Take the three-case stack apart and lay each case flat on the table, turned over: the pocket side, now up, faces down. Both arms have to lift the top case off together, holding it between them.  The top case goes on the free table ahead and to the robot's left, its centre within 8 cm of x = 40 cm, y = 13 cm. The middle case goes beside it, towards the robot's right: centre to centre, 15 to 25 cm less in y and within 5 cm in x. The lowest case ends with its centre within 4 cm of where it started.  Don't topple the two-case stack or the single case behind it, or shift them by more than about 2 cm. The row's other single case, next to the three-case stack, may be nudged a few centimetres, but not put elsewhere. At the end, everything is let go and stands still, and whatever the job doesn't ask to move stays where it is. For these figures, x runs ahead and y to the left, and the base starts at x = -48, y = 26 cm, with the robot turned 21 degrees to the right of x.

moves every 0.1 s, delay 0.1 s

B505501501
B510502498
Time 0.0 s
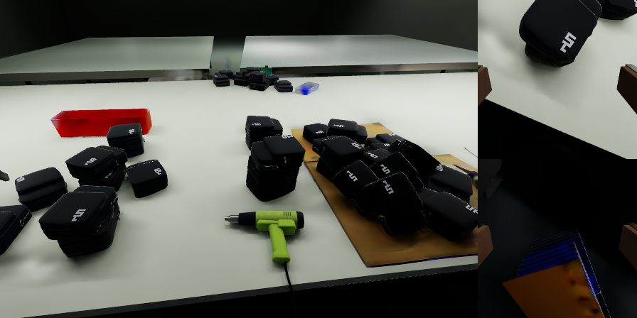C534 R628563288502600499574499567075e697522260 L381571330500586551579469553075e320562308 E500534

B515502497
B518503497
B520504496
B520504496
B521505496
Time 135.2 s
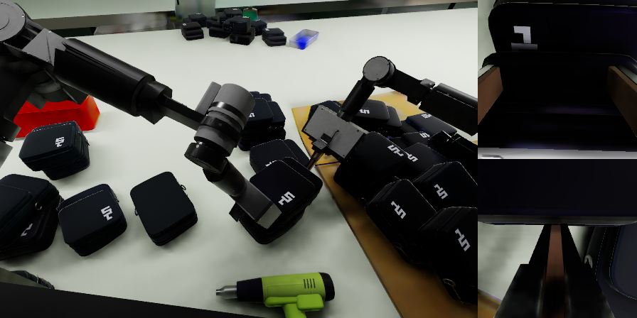C547 R549627355460588474435493576000e638567316 L513623323533590529434500575061e417529337 E506547

R497488500498500503500 L501485505502500498500
R497489501498501503500 L499486507503501498500
R496490501498502503500 L498487508503502497500
R497491501497502503500 L499487509503503496500e484501504
R497491501497502503500 L499487509503503496500
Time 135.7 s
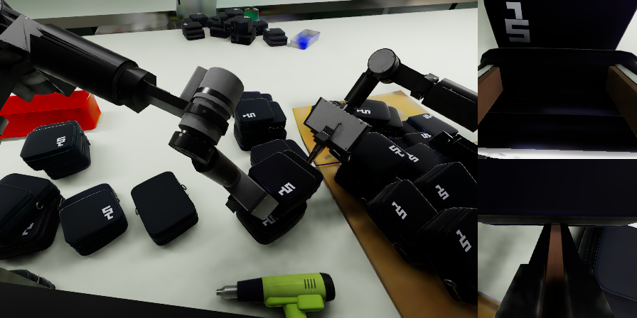C547 R548622360456585472437493577000e638566320 L512616329538587532436500577061e412526341 E506547

R497491501498503503500 L498487509503503497500
R497491501498503503500 L498487510503503497500 B500500494
R497491500498503503500 L498487510503504497500 B500500492
R497491500498503503500 L498488510503504497500 B500500491
R497491501498503503500 L498488510502503497500 B500500489
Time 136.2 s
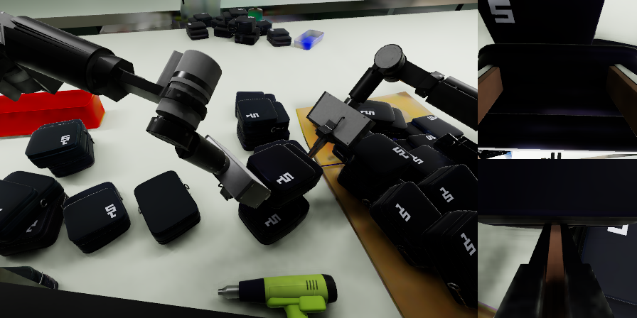C547 R548618361450582472442493581000e639566319 L510610333545583533441500581061e403526343 E506547

R497491501498503504500 L498488511502503497500 B500500487
R497491501498503504500 L498488511502504497500 B500500485
R497491501498503503500 L498488510503504497500 B500500484
R496491501498504503500 L498489510503503496500 B500500482
R496491501498504503500 L498489511502504496500e481509504 B500500480
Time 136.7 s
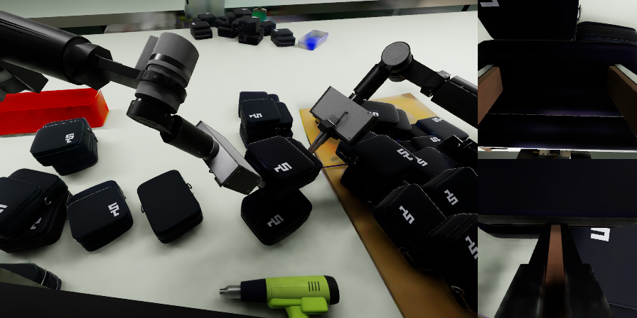C547 R548614363444579473448492585000e641567319 L509604338551579532446500584061e394526344 E506547

R497490501498503503500 L498489511502504497500e481510504 B500500479
R497490501498503504500 L498489510502504497500 B500500477
R496491501498504504500 L498489511502504497500 B500500475
R496491501498504503500 L497489511502504497500 B500500473
R496491501498504503500 L498489511502504497500 B500500472
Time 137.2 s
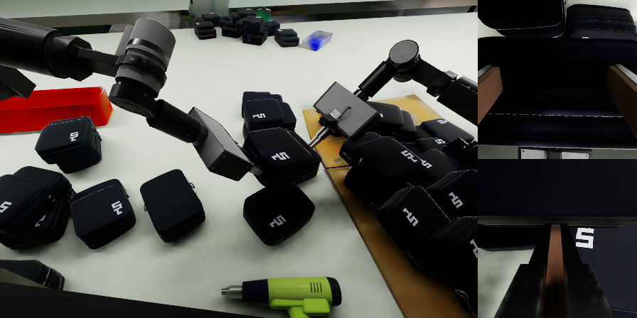C547 R547610365439575475455493589000e643567318 L507599343558575531453500588061e385530345 E506547

R496491501498503504500 L498489511502504497500 B500500470
R496491500499503504500 L498489511501504497500 B500500468
R496491501499504503500 L498490511501504497500 B500500466
R496490501498504503500 L498490511501504497500 B500500465
R496490500498504504500 L497490511502504497500 B500500463
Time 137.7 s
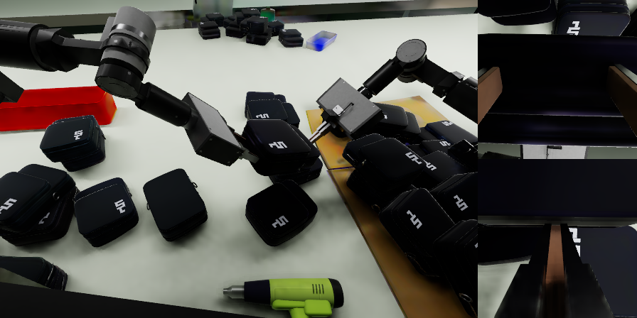C547 R547607366434572478462493592000e646568317 L506593348564572528460500592061e376534345 E506547

R496491500499504504500 L498490511502504496500e485514501 B500500462
R495491500499504503500 L498490510501504496500e486516501 B500500460
R495490500499504503500 L498490510501504497500 B500500458
R495490501499504504500 L498490511501504497500 B500500457
R495490500499504504500 L498490511501505497500 B500500455
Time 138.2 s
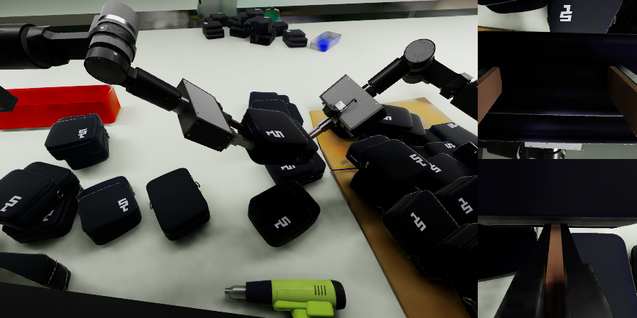C547 R546604367429568483471493595000e649569315 L504588353570567524468500595061e368540345 E506547

R495490500499504504500 L498490510501505497500 B500500453
R495490500499504504500 L498490510501504497500 B500500451
R495490500499504504500 L498491510501504497500 B500500450
R495490500499505504500 L499490510501505496500 B500500448
R495490499499505503500 L499490510500505496500 B500500446
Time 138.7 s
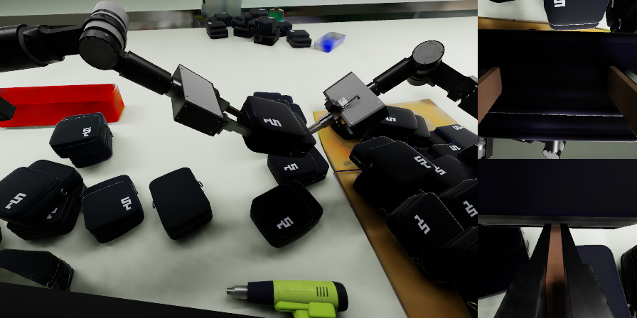C547 R541599362424563487477493597000e650569309 L500581351576562520475500597061e360545335 E506547

R495490499499504503500 L499491510500504497500 B500500445
R495490500499504504500 L499491510501504497500 B500500443
R495490499499505504500 L499491510501505497500 B500500441
R495490498499505504500 L499491509500506497500 B500500440
R495489499500505504500 L499490509500505496500 B500500438
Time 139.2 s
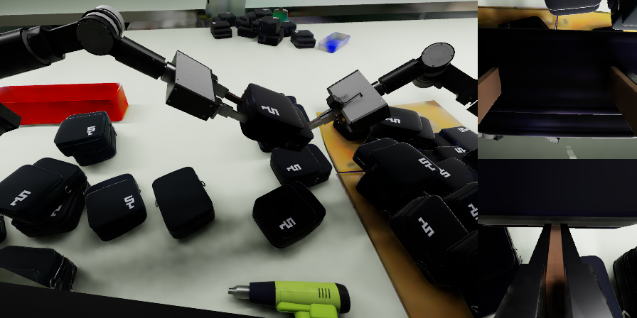C547 R540595363420559494487493599000e654570307 L499576356581557513484500599061e357552335 E506547

R495490499500505504500 L499491509500505496500 B500500436
R495490498499505504500 L499491509500505497500 B500500434
R495489498499505504500 L500490509500505497500 B500500433
R495489498500505504500 L500490509500506496500 B500500431
R495490498500505504500 L501491509500506496500 B500500429
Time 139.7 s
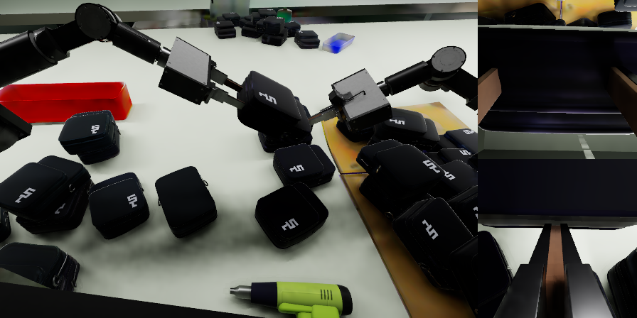C547 R538591363416554502498493600000e659571304 L498570360586552505495500600061e357559336 E506547

R495490498500506504500 L501491508500506496500 B500500427
R495489497500506504500 L501490508500506496500 B500500426
R495492497500504503500 L502493506499504497500 B500500424
R496496498 L502498502 B500500422
R496497498 B500500421
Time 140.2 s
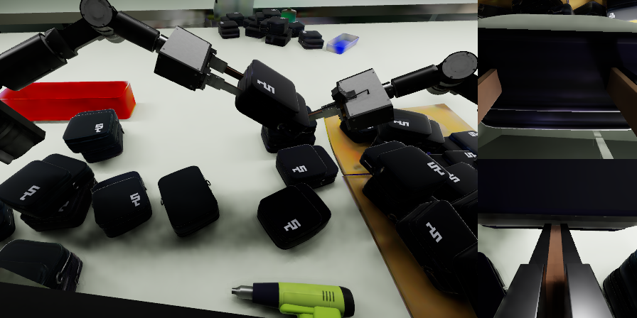C547 R538587363414550510508494599000e663571302 L498565364589546496504500600061e360565337 E506547

R497497498 L502501501 B500500419
R497497498 L502501501 B500500418
R497498499 L502502500 B500500416
R497498499 L502502500 B500500414
R498497498 L503502501 B500500412
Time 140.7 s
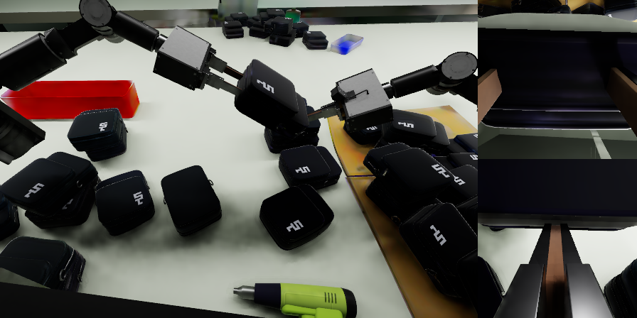C547 R537587363414550510508494599000e663571302 L497565364589546496504500600061e360565337 E506547

R498497498 L503502501 B500500411
R498497499 L503502500 B500500409
R498497499 L503502500 B500500407
R498498499 L503502501 B500500405
R498498498 L503502501 B500500404
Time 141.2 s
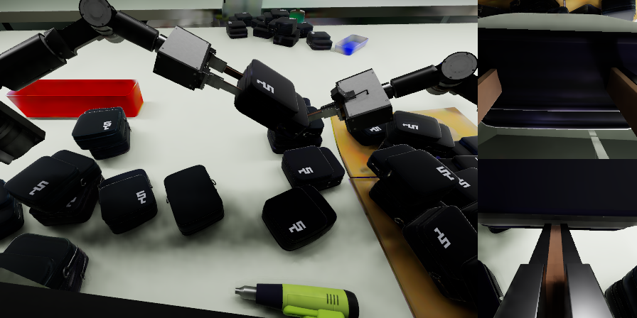C547 R540587367414550512510494599000e665571304 L500565369589546495506500600061e362565344 E506547

R498497498 L503502500 B500500402
R498497499 L503502500 B500500400
R498497499 L503502501 B500500399
R498497499 L503501501 B500500397
R498497498 L503501500 B500500395
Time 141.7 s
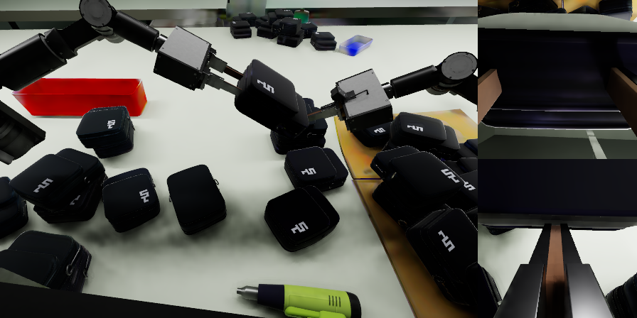C547 R540587367414550512510494599000e665571304 L500565369589546495506500600061e362565344 E506547

R498497498 L503502500 B500500393
R498497499 L503502501 B500500392
R498497499 L503502501 B500500390
R498497498 L502502500 B500500388
R497497498 L502502500 B500500387
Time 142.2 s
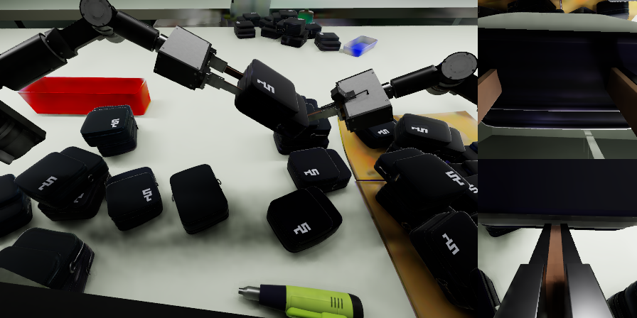C547 R542592370414550510508494599000e667575309 L502569371589546496504500600061e364569344 E506547

R498497499 L503502501 B500500385
R498497499 L503502501 B500500383
R498497499 L503502500 B500500382
R497497498 L503502500 B500500380
R497497498 L502502501 B500500378
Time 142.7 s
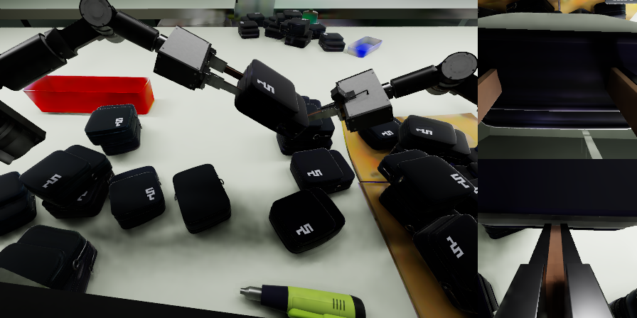C547 R542592370414550510508494599000e667575309 L502569371589546496504500600061e364569344 E506547

R498497499 L502502501 B500500376
R498497499 L503502500 B500500375
R498497499 L503502500 B500500373
R498497498 L503502501 B500500371
R498497498 L503501501 B500500370
